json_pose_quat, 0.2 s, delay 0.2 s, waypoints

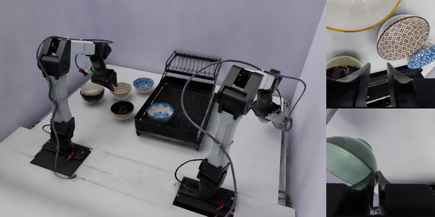R 407 -430 114, 30 -20 -93, -73 58 -36, 6. L 381 285 107, 27 1 -96, 96 2 27, 30. Camera -584 -359 820, 75 29 -60, 36 -93 0
{"right": {"position": [0.407, -0.430, 0.114], "rotation": [0.092, -0.428, 0.885, -0.159], "gripper": 0.006}, "left": {"position": [0.381, 0.285, 0.107], "rotation": [0.095, 0.693, 0.708, 0.097], "gripper": 0.030}}

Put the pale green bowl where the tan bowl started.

{"right": {"position": [0.409, -0.435, 0.101], "rotation": [0.080, -0.426, 0.886, -0.164], "gripper": 0.000}, "left": {"position": [0.379, 0.283, 0.107], "rotation": [0.096, 0.695, 0.706, 0.095], "gripper": 0.031}}
